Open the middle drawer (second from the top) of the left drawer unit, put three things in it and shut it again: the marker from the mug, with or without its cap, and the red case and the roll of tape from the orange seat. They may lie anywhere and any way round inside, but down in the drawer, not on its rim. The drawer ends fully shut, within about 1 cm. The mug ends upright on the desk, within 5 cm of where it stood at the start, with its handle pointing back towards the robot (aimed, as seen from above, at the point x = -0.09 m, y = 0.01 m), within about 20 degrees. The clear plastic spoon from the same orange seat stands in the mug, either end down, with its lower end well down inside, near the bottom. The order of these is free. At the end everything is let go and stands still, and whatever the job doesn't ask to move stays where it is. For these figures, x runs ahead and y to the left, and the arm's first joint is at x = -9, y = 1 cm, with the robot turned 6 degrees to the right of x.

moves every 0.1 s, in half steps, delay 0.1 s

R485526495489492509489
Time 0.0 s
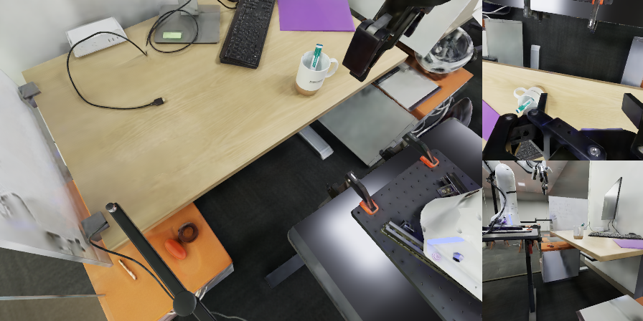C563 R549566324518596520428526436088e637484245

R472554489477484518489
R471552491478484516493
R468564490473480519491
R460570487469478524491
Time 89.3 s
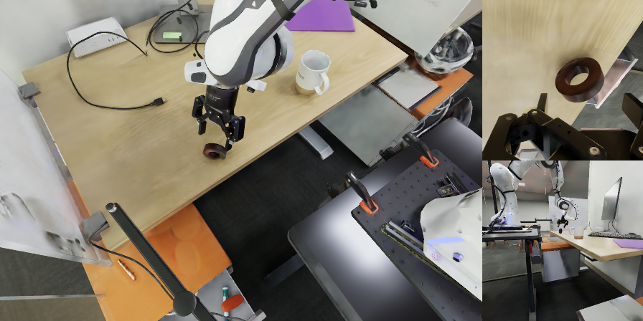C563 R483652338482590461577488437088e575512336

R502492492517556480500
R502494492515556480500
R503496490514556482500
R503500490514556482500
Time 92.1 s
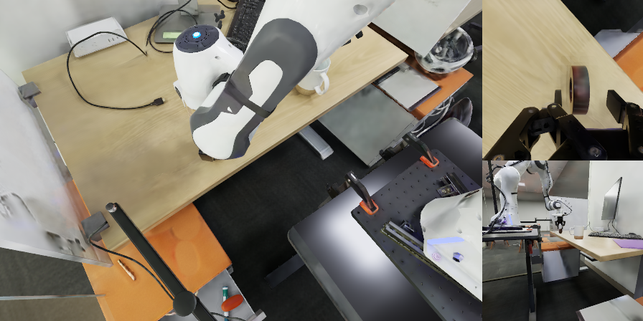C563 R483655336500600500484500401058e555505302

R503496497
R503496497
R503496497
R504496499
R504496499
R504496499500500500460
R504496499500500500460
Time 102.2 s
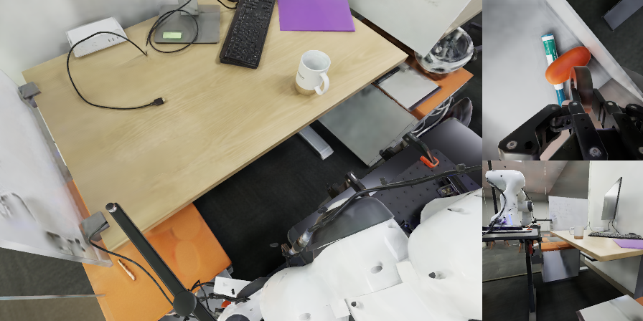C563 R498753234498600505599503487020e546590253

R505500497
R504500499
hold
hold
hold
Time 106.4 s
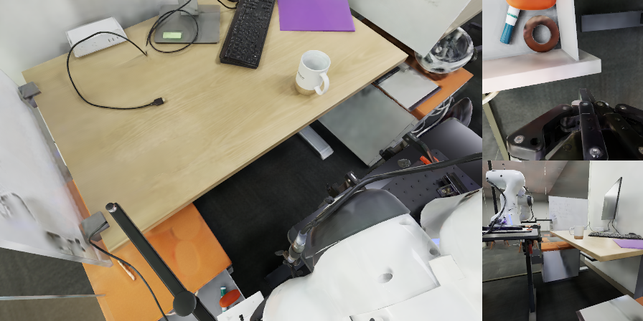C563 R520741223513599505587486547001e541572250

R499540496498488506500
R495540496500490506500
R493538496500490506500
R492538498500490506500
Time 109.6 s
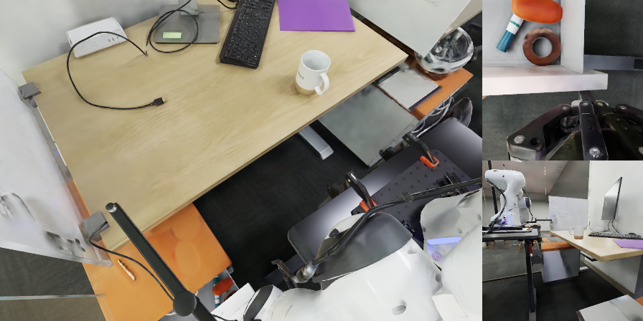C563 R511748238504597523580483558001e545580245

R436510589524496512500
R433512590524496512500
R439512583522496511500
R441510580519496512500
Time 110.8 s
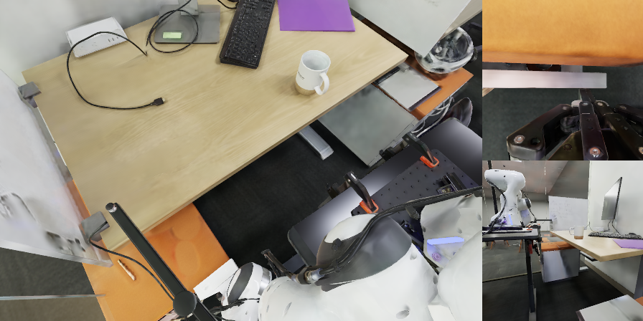C563 R494748262489591540579484559001e547586247

R477506532506502502500
R477506532
R476506534505500504500
R480506529
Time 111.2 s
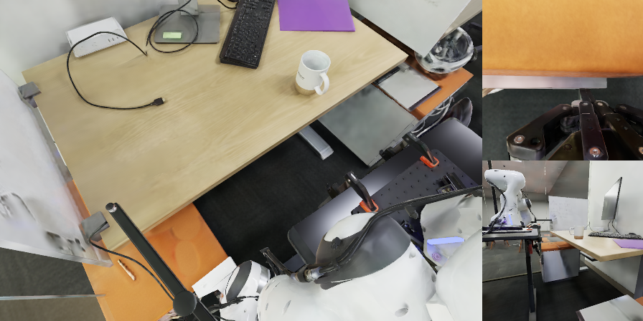C563 R492748264488591541580484558001e547586247

R484508524e493512529
R488508519e493510529
R490508518
R491508516
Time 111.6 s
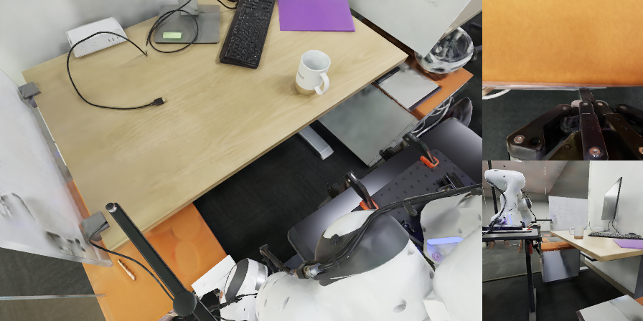C563 R491748265486590542579485559001e546587248

R493508515
R494508511
R498508508
R501508504
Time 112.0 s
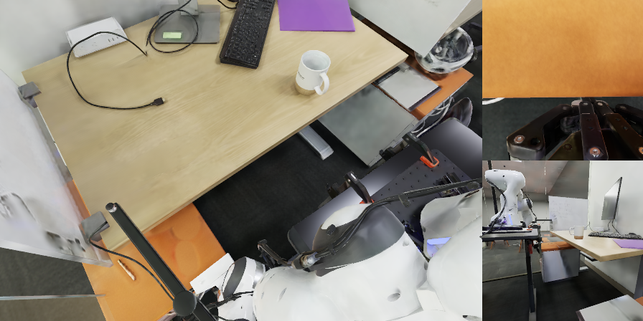C563 R490748267487590542580484558001e546587250

R501506504
R501504504
R501502504
R501500504
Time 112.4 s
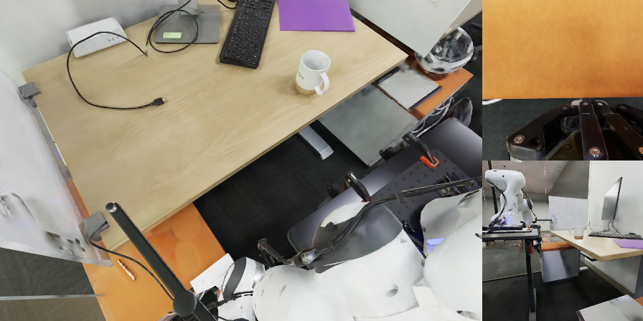C563 R490749267487590542580484558001e546588251

R501500504
R499498504
R499498504
R499498504
R499498504
R499498504
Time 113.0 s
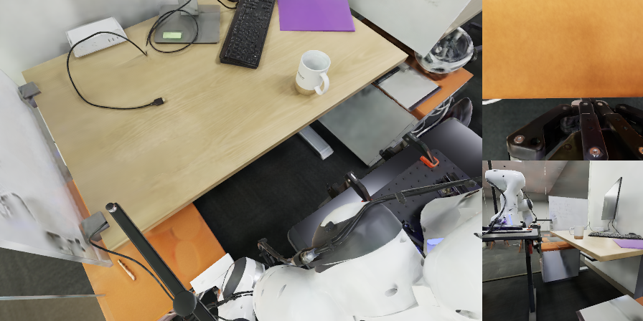C563 R490749267487590542580484558001e546588251

R499498504
R519474485503500497500
R540450467506500494500
R559436475519500485500
R575424482531500476500
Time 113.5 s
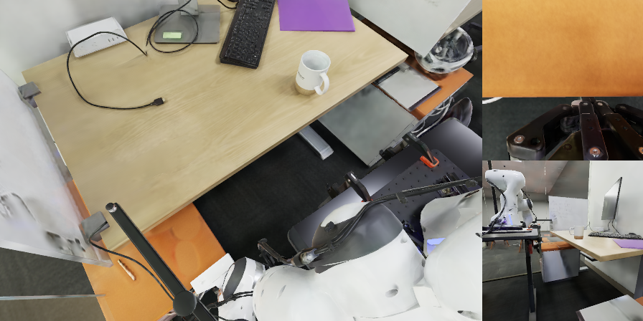C563 R491748267488589544580482558001e545587250

R581416490538498472500
R581414497541496469500
R575412509543492472500
R568414518542490474500
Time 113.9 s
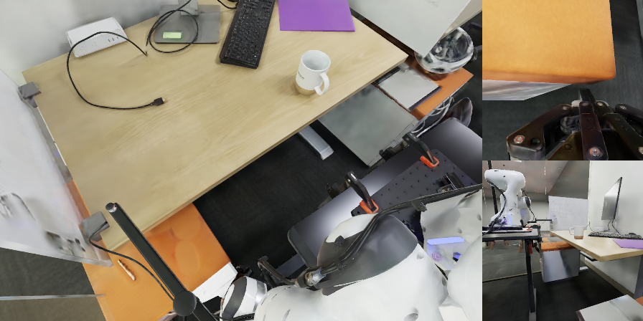C563 R498738270498579562575460553001e545580245

R550412527541486477500e510456455
R538412533542484480500e512462458
R502414539540476488500
R476418541538470493500
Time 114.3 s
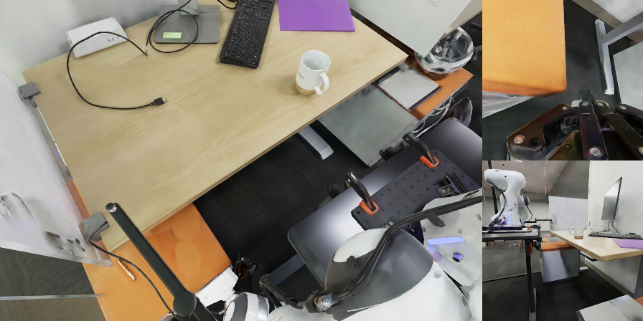C563 R502727278501562579566441546001e547577240

R451432535529468501500
R439446527523468507500
R433458520518468510500
R458474507510476507500e509498486
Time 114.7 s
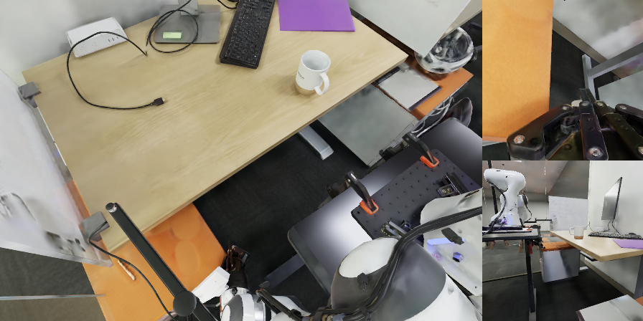C563 R493718287489548587559433545001e548577238

R453488502503478509500e504500495
R443496501497480516500
R429500505493480521500
R444506499490484518500
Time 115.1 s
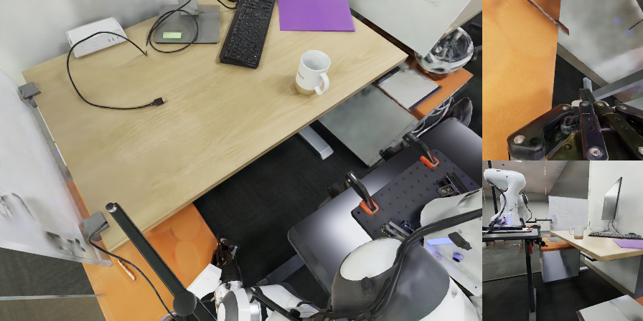C563 R483714292477543587556433548001e548577239

R442510498483486520500
R435512498476488524500e486496523
R429512500473488525500e482494530
R424510507464492528500
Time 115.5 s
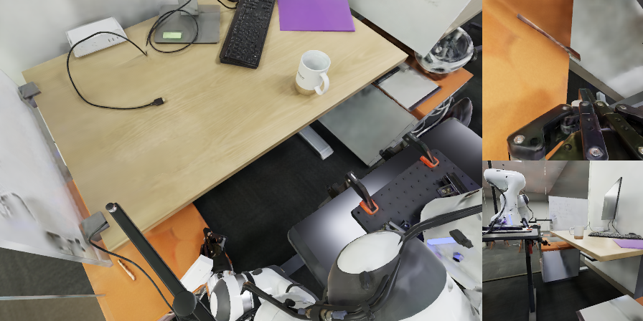C563 R472713296466544583557439555001e546577241

R422508513456494532500
R447506502464496526500
R458504501462500528500
R463506498459500531500e486488523
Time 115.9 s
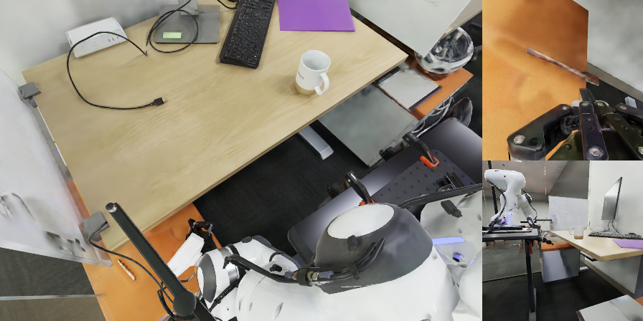C563 R460712303457550575562456565001e543577248

R475508488467500525500e489488520
R485512500469502526500
R492514504469504526500
R495514503470502528500
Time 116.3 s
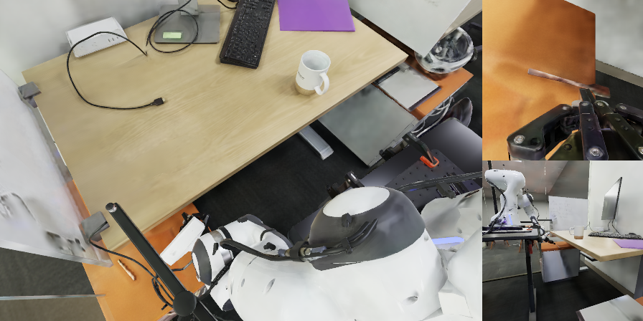C563 R455712308450552569566472569001e541577252

R502518501475502526500
R508520494480500523500e501508504
R509520484483500520500e500504506
R508518482484502518500
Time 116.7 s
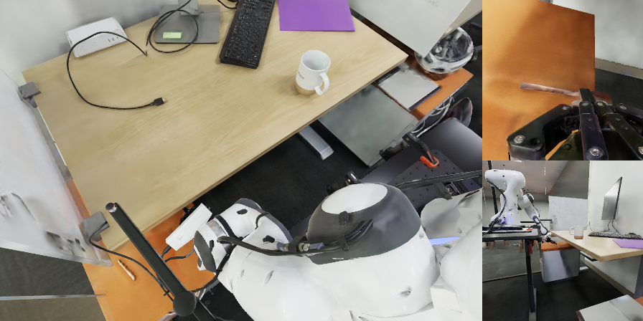C563 R454713313443550565569485571001e541578254

R507516483484504516500
R507514485484502516500
R509514486484502516500e496498511
R507514483487502513500e493494515
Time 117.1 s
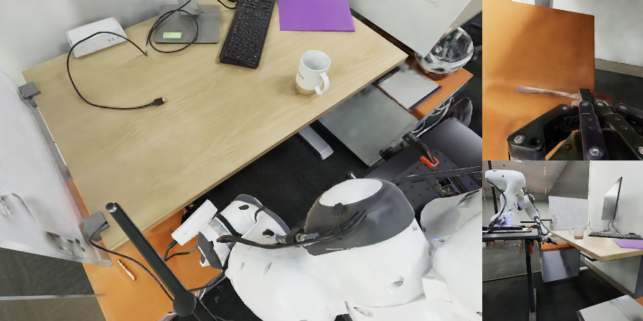C563 R454713315440548563569492572001e541579256

R509514480487504508500
R508510475488504505500
R505506470489504503500
R507504466489502503500
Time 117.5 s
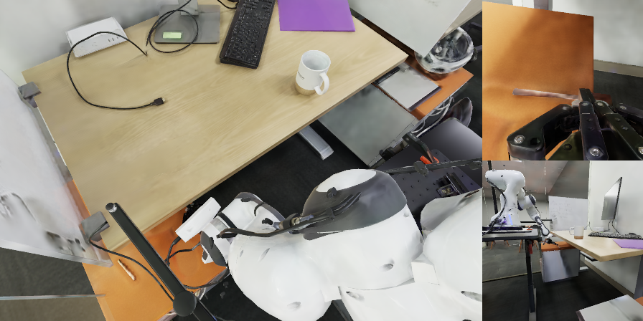C563 R455715317438547563569496572001e540580258

R509504467489502503500
R509502471491502501500
R508498482
R507494492
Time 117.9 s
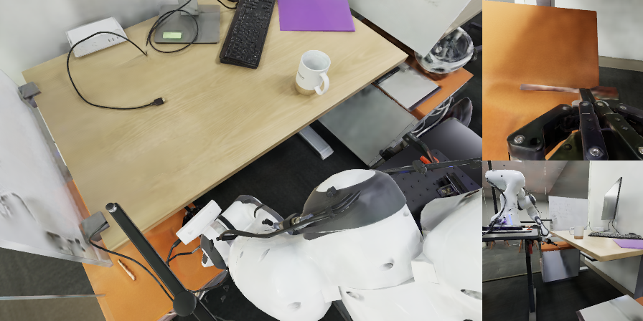C563 R455716314437548561570500572001e540580258

R507494498
R508496501
R506498500
R504500499
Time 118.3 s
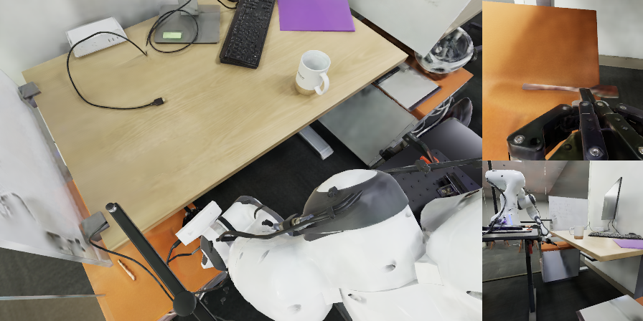C563 R455715313438548562570500571001e540579258

hold
hold
hold
hold
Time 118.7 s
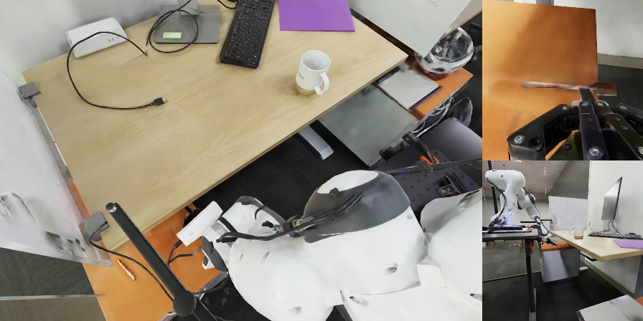C563 R456715313438549561570500571001e540578257

hold
hold
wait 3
Re490490526
Re481480553
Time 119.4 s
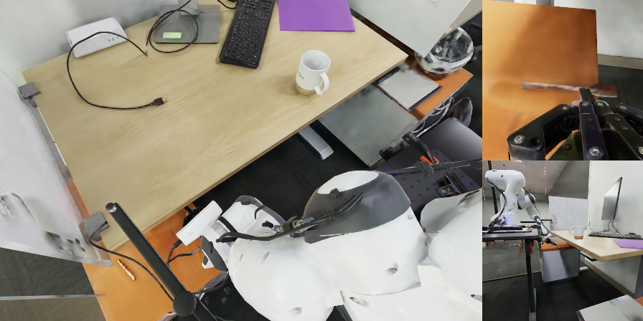C563 R456715313438549561570500571001e540578258

Re474470580
R501498509e473466598
R498492514e476466608
R497490510
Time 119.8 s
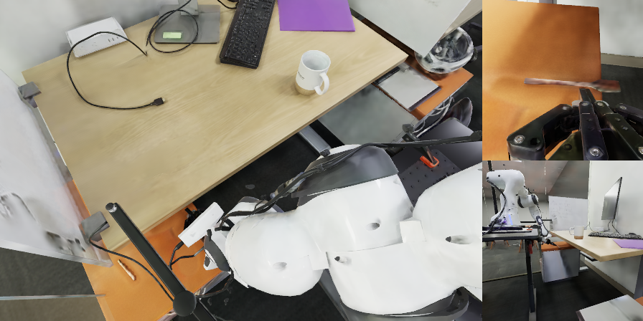C563 R456716312437549560570501572001e537576266

R499492504
R502496492
R505502485
R505504485
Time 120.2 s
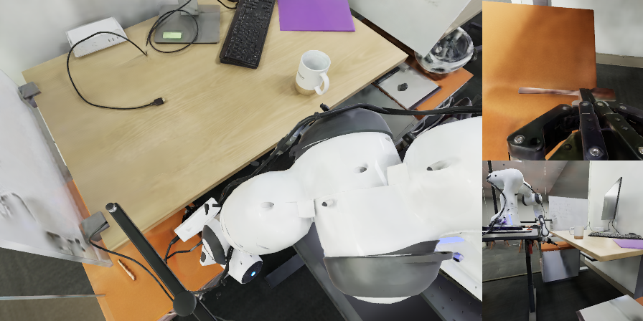C563 R455715314439550562571500570001e535572275

R502504492
hold
R496502505
R498502508
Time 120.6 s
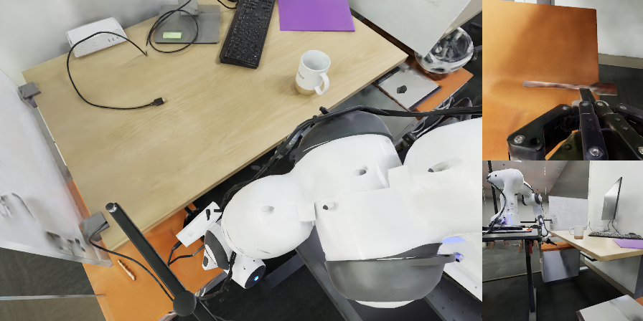C563 R456715312438549561570499571001e535572274

R498502506
R498502506
R499504504
R497504501
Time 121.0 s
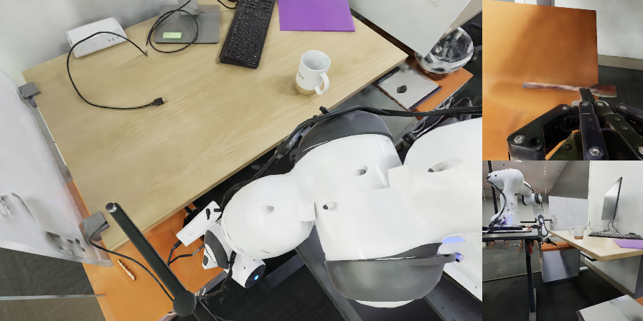C563 R456715313438549562570499571001e535573274

R498504499
R498504499
R498504499
R497510503501500504500
R498514508506500508500
R493522515507500511500
R489528520509498511500
R484530524509498511500
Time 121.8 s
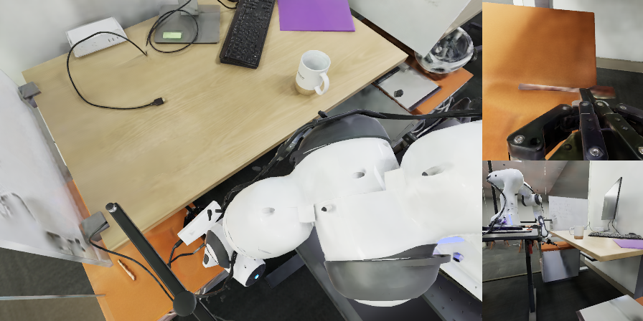C563 R456716314437546563570499571001e536575274

R480528529507498511500
R474520534505498510500
R473514538502498507500
R473508539e511530539
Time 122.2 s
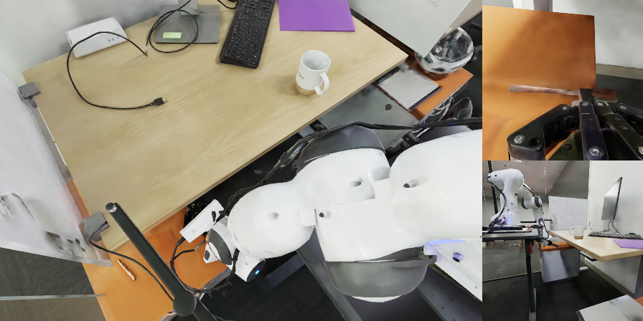C563 R454719318435541563569499572001e538582275

R474506542e509524545
R478506541
R482508536
R489510522
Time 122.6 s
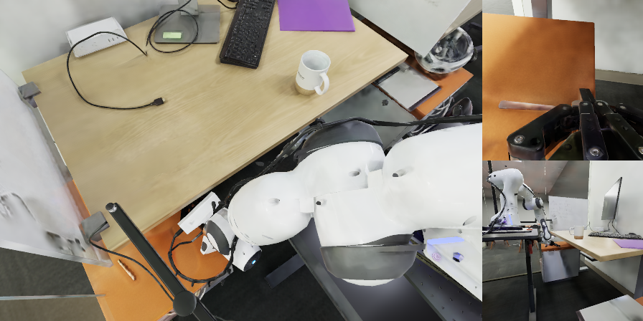C563 R450719325433539563569500573001e539585279

R489512513
R490512511497500495500
R491512508498500493500
R493512508496500492500e505506531
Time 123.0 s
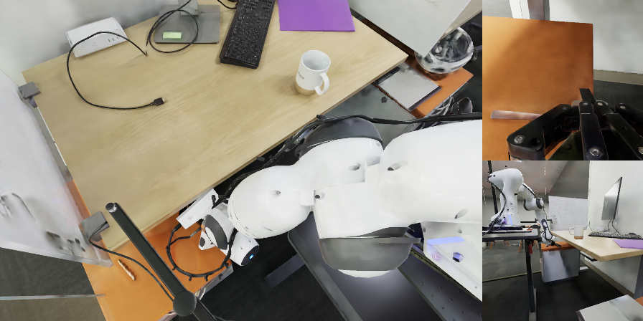C563 R449719327433539563569501572001e539586282

R496514507496500492500e504506533
R498518506495500490500
R498518506495500490500
R497518503495500490500
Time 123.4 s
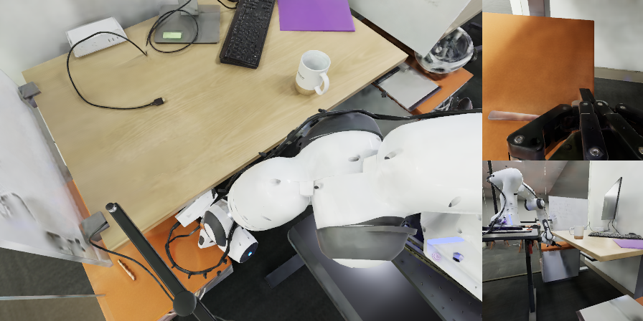C563 R448720328434542562569501573001e540586284

R498518499496500492500
R499516497498500493500
R499514497
R501512498
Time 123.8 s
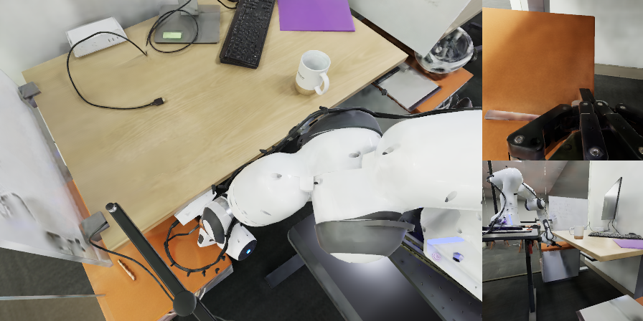C563 R448721329434544561568501573001e540587286

R501512498
R503512499
R503512499
R503512499
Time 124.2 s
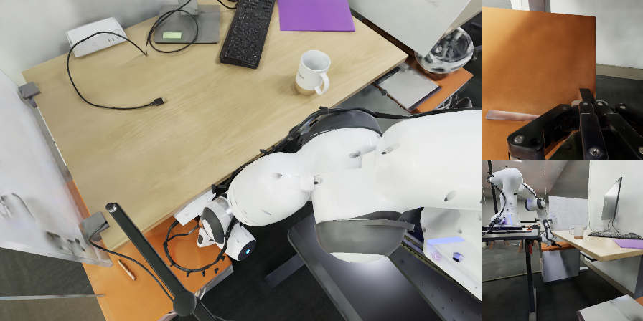C563 R448721329434544561568500573001e540587286

R504512499
R505512497
R507512498
R507512498
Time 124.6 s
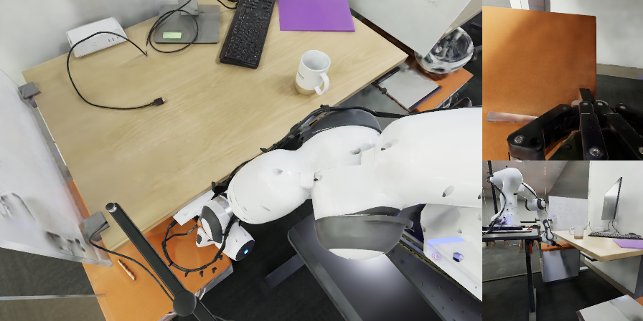C563 R447721329435544562569500573001e540587287

R509512499
R509512499
R506502494498502499500
R503492490
R505494485500504500500
R507494477498506499500
R510494470498508499500
R513494466499510497500
R515494465499510497500
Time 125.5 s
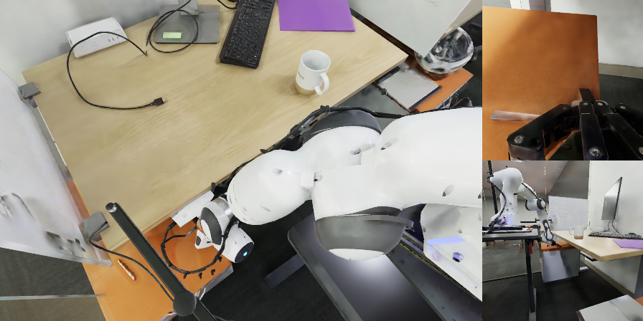C563 R447721327435545562569500572001e540587287

R518494464499510497500
R520494464501510498500
R520494462501510498500
R524494459501510496500
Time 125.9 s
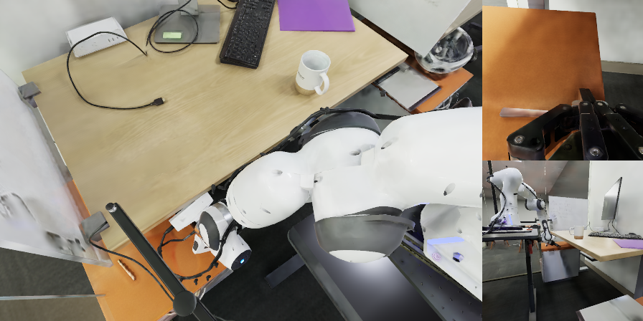C563 R447721324438545564572501569001e540587286

R524492457501510496500
R527492456499510496500
R529492457499510496500
R531492457499510496500
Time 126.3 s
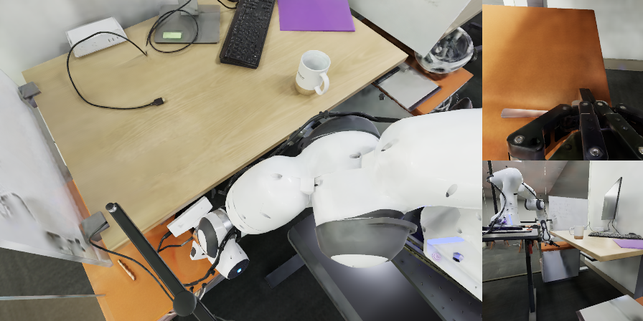C563 R447721320440546566575501567001e540587284

R531492457501510496500
R531492455501512496500
R534492454501512496500
R534492452501512496500
